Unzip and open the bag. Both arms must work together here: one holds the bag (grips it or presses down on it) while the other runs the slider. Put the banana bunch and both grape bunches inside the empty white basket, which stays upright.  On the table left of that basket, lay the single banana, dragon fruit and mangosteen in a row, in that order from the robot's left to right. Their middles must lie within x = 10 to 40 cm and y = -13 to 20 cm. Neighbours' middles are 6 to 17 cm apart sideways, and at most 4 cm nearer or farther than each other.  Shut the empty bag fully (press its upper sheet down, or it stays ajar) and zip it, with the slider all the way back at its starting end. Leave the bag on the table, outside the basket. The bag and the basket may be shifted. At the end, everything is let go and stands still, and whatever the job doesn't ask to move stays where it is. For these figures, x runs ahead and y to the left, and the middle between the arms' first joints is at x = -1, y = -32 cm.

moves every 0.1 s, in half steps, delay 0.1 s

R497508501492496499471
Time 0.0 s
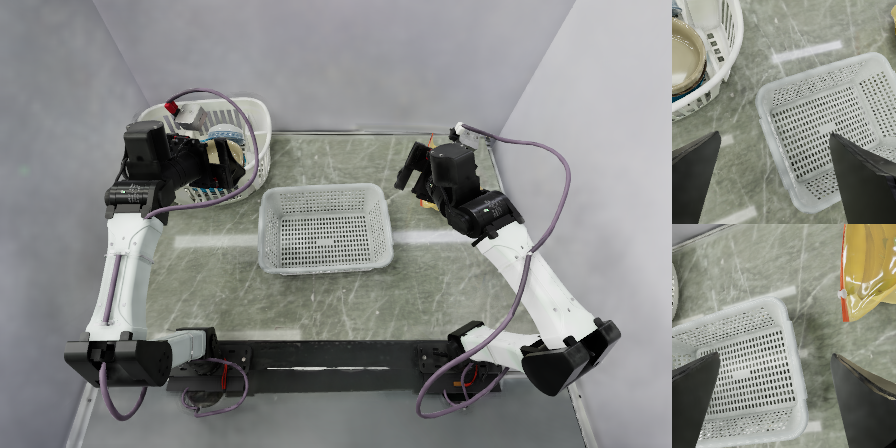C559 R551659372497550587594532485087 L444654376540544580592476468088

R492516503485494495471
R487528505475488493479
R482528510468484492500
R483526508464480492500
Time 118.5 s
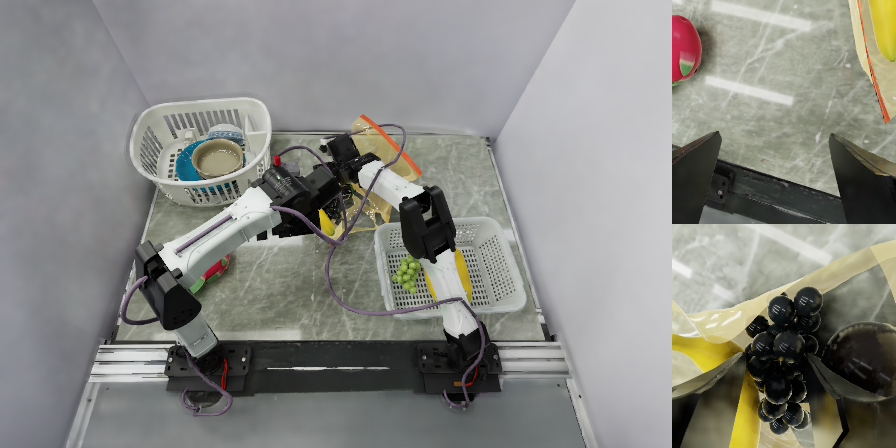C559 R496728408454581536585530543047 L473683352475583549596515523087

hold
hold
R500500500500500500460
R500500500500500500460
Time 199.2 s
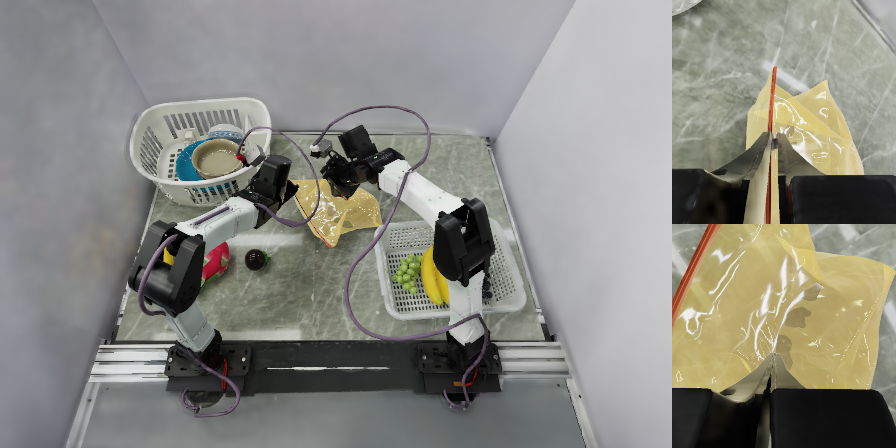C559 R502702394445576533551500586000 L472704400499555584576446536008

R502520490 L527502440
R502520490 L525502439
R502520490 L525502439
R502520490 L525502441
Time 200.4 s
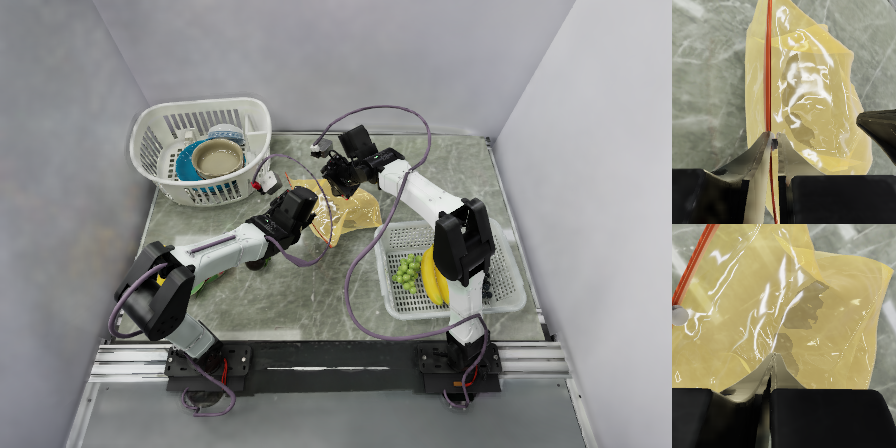C559 R503702394445576534552499586000 L483704380499555583576447536008

R500520489495498498500 L522502442
R500520489495498498500 L522502442
R500520489495498498500 L522500442
R500520489495498498500 L520500446
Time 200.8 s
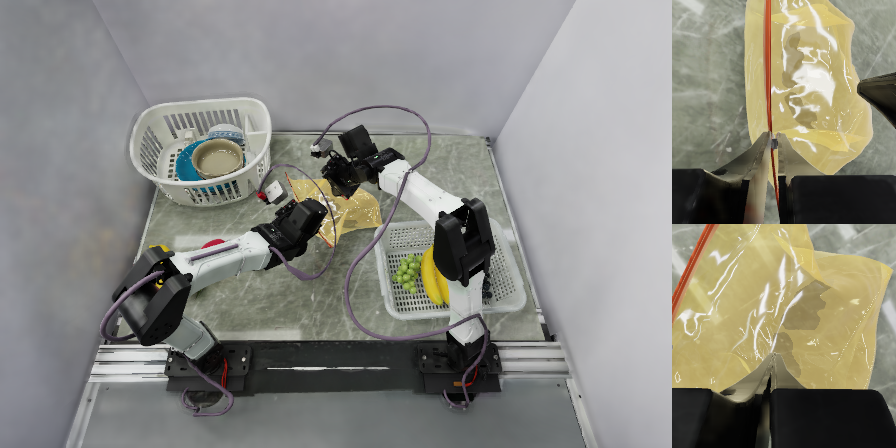C559 R503702394445576534552499586000 L487705372499555583577447536008

R500520489495498498500 L518500451
R499520488495498498500 L515500456
R499520488495498498500 L509500467
R499520488495498498500 L507500470
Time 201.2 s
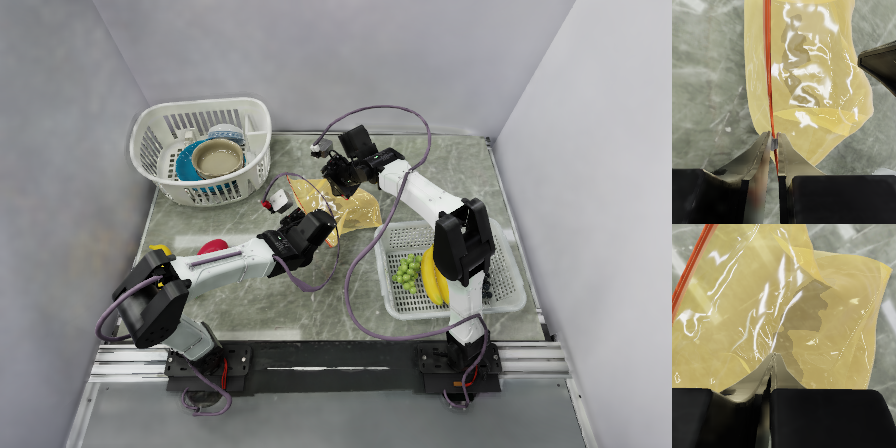C559 R503702394445576534552499585000 L490705367499555583576447536009

R499520488495498498500 L506498472
R499520488495498498500 L507500470
R499520488495498498500 L508500468
R500520489495498498500 L507498470
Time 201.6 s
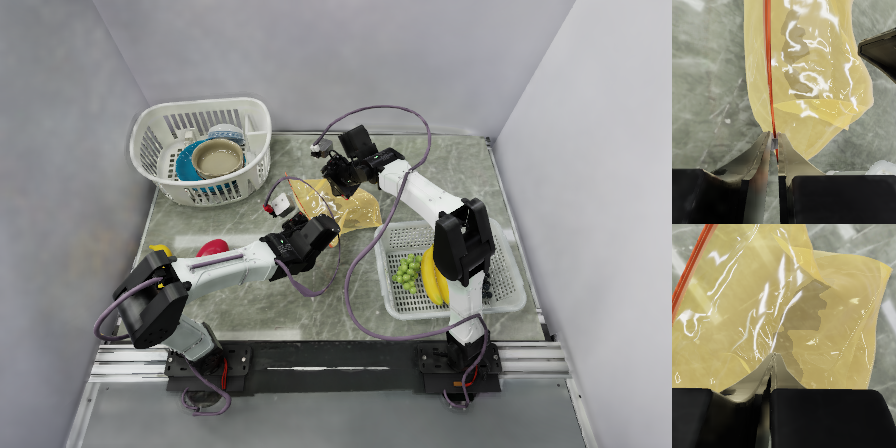C559 R503702394445576534552499585000 L491705365499555583576446537009

R499520488495498498500 L506498472
R500520489495498498500 L505498474
R500520489 L504498476
R500520489 L504498477
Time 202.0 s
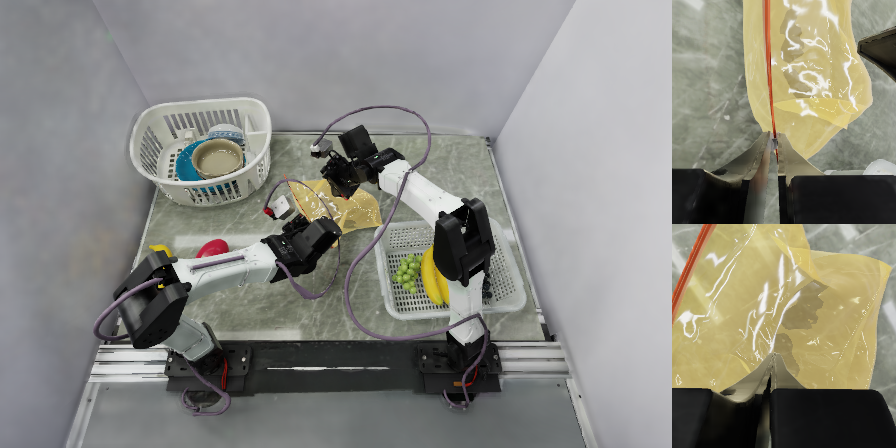C559 R502702394445576533551500586000 L491705364498555584575445538008

R500520489 L504498477
R500520489 L505498480
R501520492 L503498484
R501520492 L501498487
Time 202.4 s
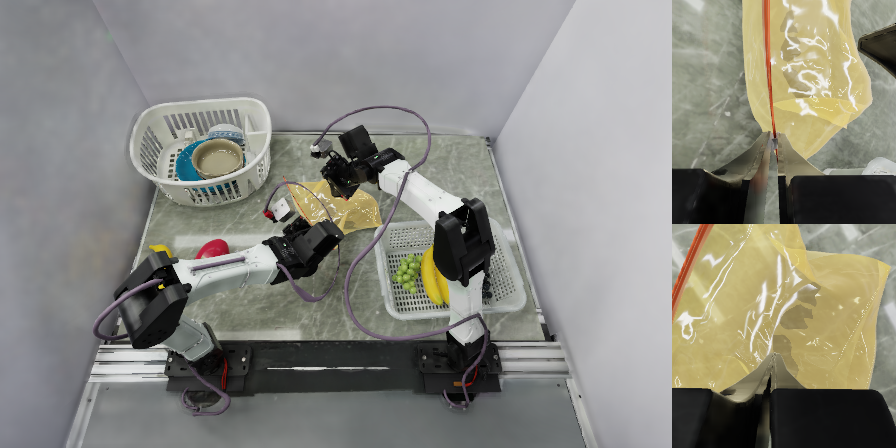C559 R502702393444576533551501586000 L491705362497555584574445539008

R501518492 L501496492
R501516492
R500512491 L499496508
R498512490 L500496509
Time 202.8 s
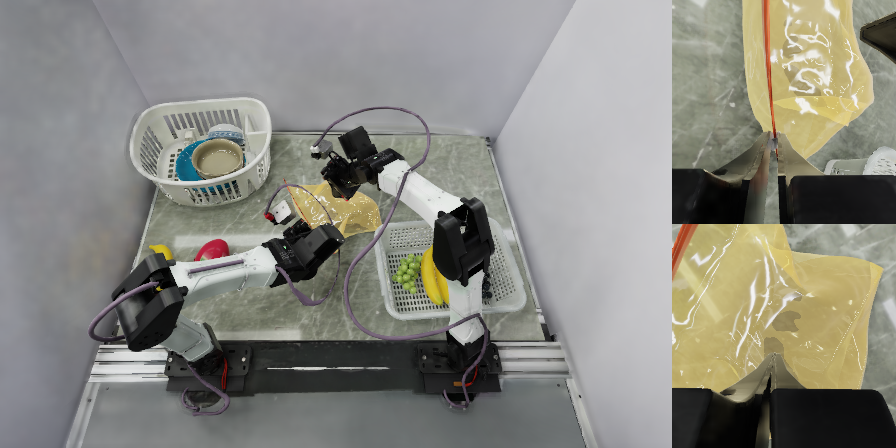C559 R503704394445577533552500586000 L491705360498556583576447538008

R498510490 L500496509
R500510491 L500496509
R500510491 L500496509
R498510490 L501498507
R498510490 L501498507
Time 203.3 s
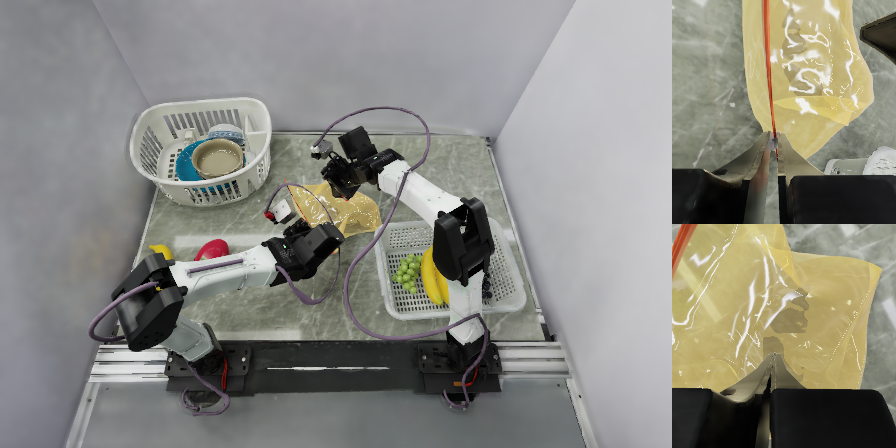C559 R503704394446577534552499585000 L491705360498557582576447538008

R498510490 L501498507
R498510490 L501498507
R498510490 L502498505
R498510490 L502498505
R498510490 L502498505
R498510490 L502498505
R498510490 L503498503
R496510489
R496510489
R496510489
R496510489
R496510489 L501500503503498499528
R496510489 L499500502503498499528
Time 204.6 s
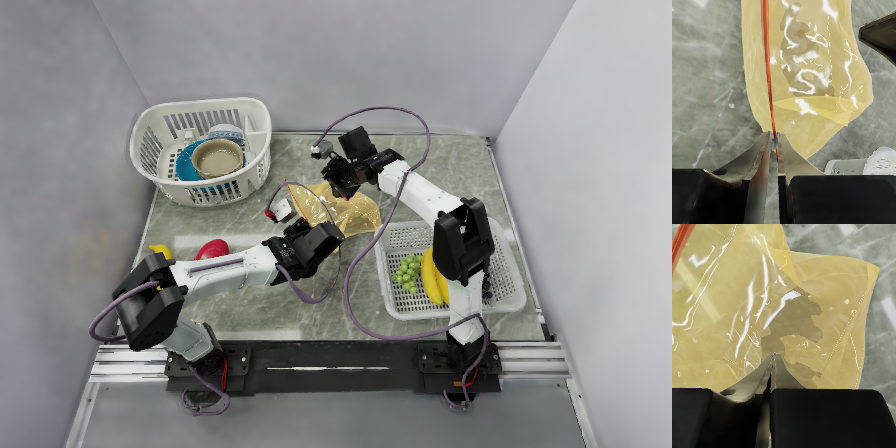C559 R503704394446577534552499585000 L492705361498556583576447538011

R497508488 L497500501501498498524
R497508488 L489508495
R496506489 L485510493498498505500
R496506489 L485510493498498505500
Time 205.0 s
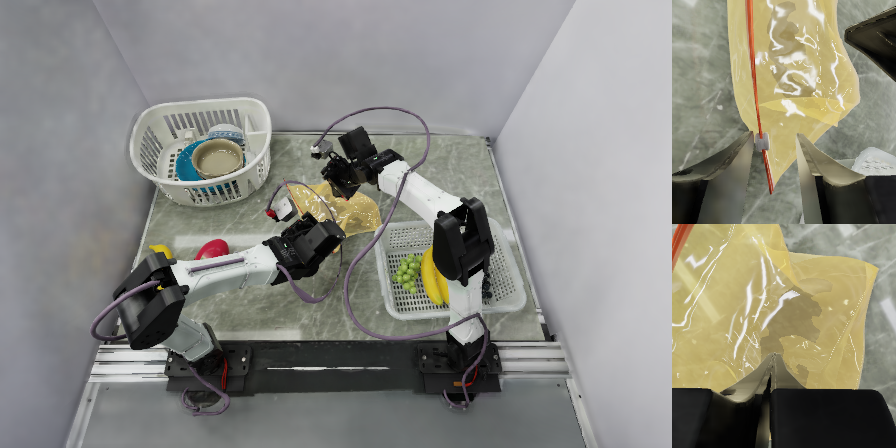C559 R503704394446577534552499585000 L493703362500555584574444536036

R496506489 L485510493498498505500
R496506489 L487500476498498505500
R496506489 L490488460496498505500
R496506489 L492466444
R496506489 L497442439
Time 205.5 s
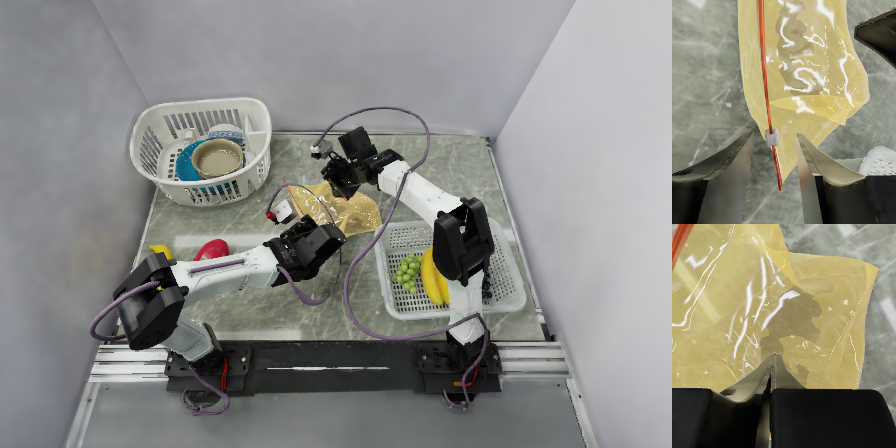C559 R503704394446577534552499585000 L492704358498557582576448538036

R496506489 L496414446
R496506489 L493404453
R496506489 L488424464
R496482489 L483430466
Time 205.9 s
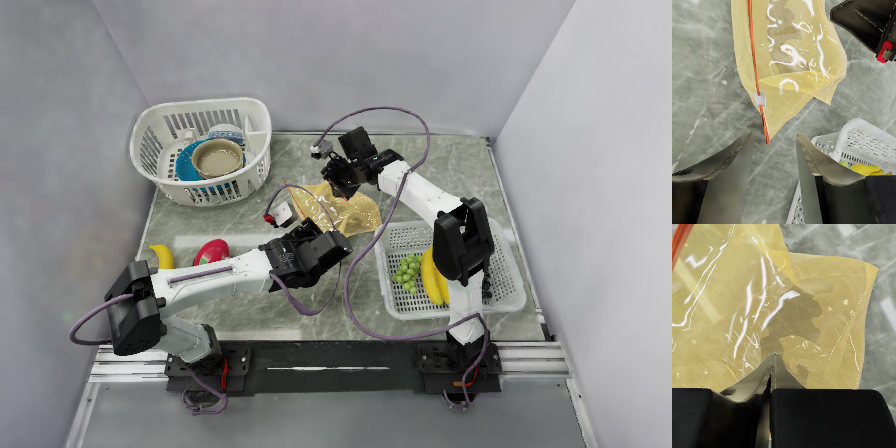C559 R503704394446577534552499585000 L494693352500555583575445537036

R496458489 L480432467499498506500
R500430480 L482446472
R505404474 L484464482
R511388461504496506500 L483486488
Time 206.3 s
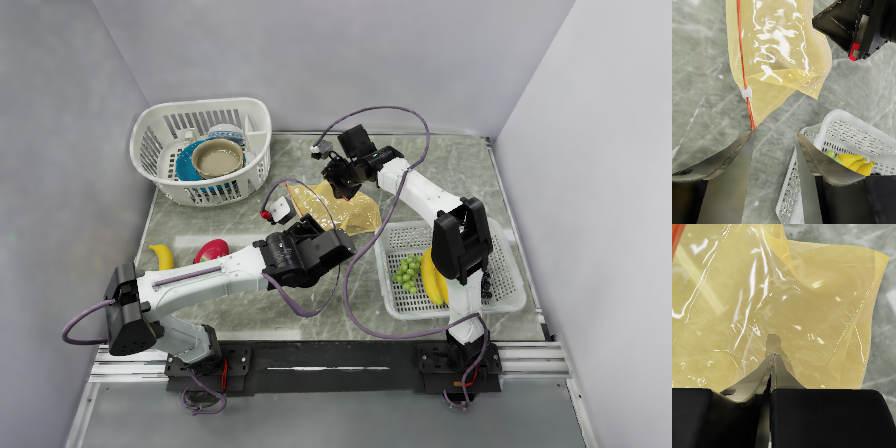C559 R505704392449581530552502585000 L494684348500555583575445537036

R511372461511496509500 L486494492
R507362466518498515500 L492490494
R500358476524498520500 L495490496
R498360484528498521500 L497488497
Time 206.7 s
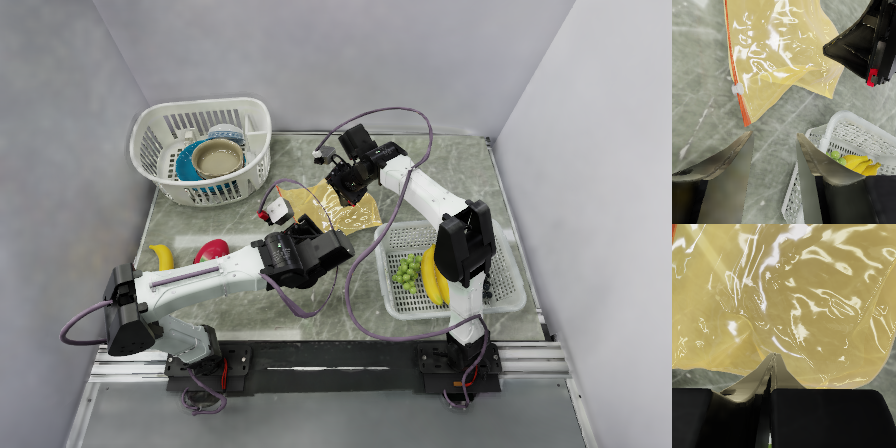C559 R509701384454586522552506585000 L492684347498556583576447538036

R499374488528498521500 L499488497
R497386492526498520500 L500490500
R494392495524500520500 L500494500
R492392499526500520500
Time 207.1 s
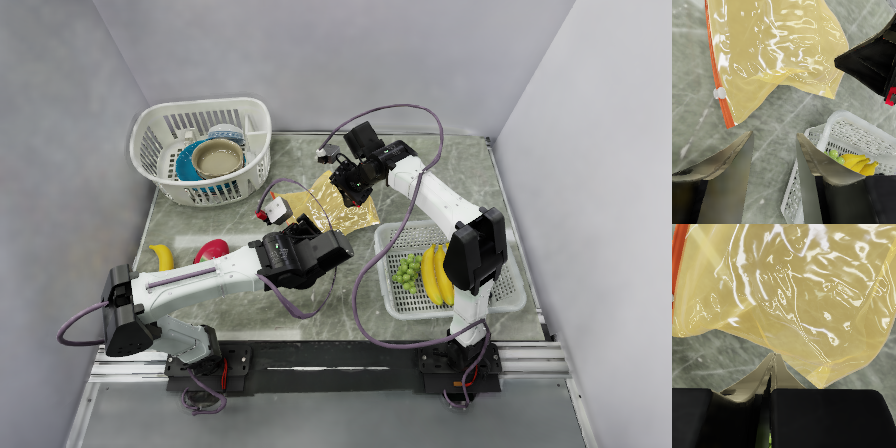C559 R511695379453586522552506585000 L492682347498555583576446537036

R491392500526500520500
R490392502528500521500
R490392502528500521500
R489396504528500521500
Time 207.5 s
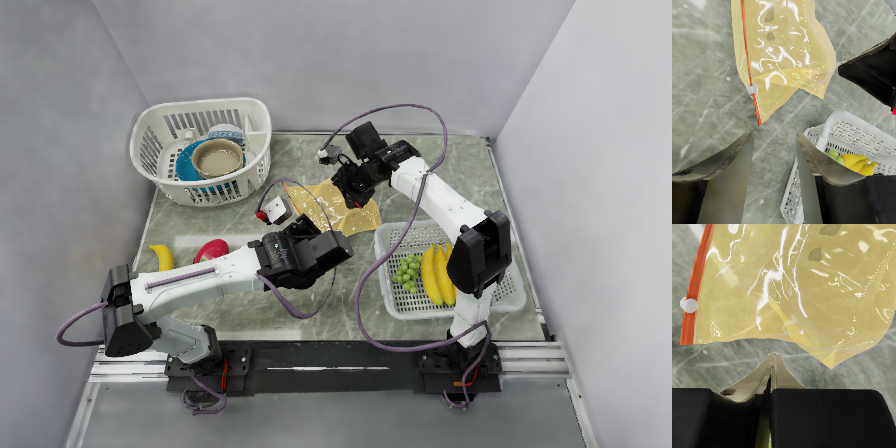C559 R512693377453586522551506586000 L492682347498555583576446537036

R488400508526500520500
R486404511526500520500
R484406515526500520500
R484406517528500521500
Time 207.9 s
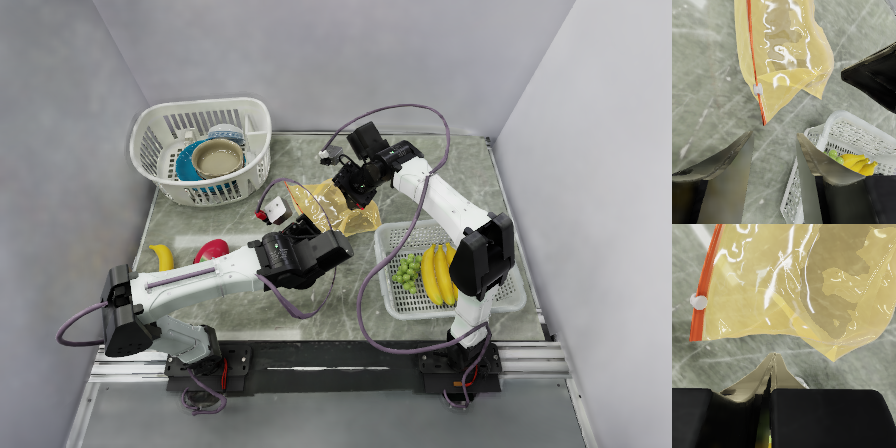C559 R513692376454586521551506586000 L492682347498555583576446537036

R483406519528500521500
R483404519528500521500
R483408519528500521500
R483420519524500520500
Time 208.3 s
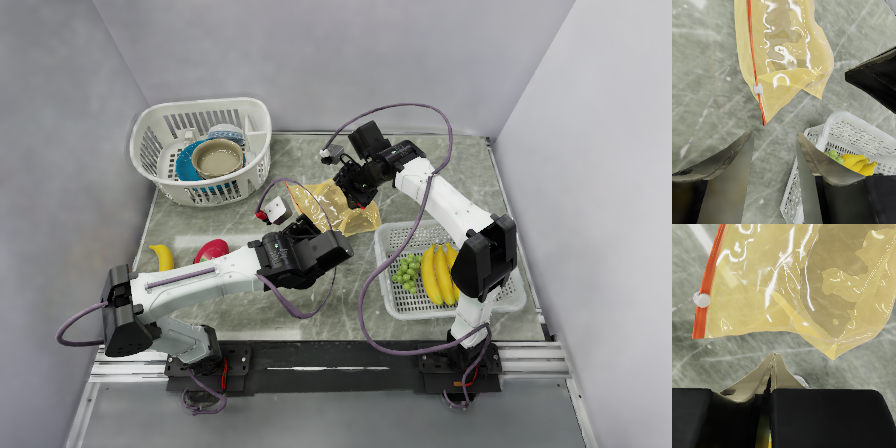C559 R513688375452584524551505586000 L492682347498555583576446537035

R483440519519500515500
R485470513511500509500
R492496507
R497512501
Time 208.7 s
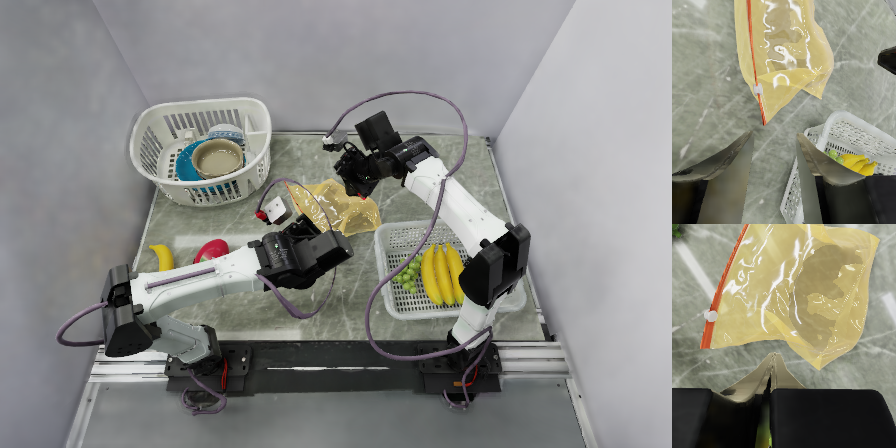C559 R511679378446577533551500586000 L492682347498555583576446537035

R500514500
R501514498
R501514498
R501514498
R503514499
R501514498
R500514500
R501514498
R501512498
R503510499
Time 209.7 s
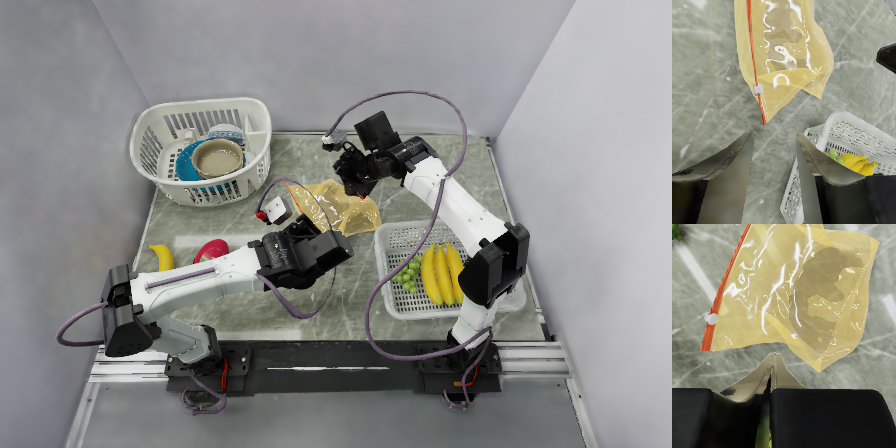C559 R510679378445577532551500586000 L492682347498555583576446537035

R503508499
R503506499
R501506498
hold
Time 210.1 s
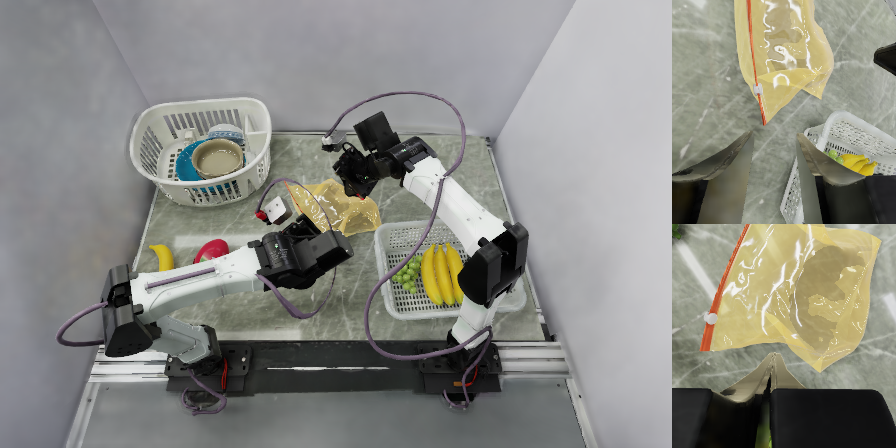C559 R510680378446578532551500586000 L492682347498555583576446537035

hold
hold
hold
hold
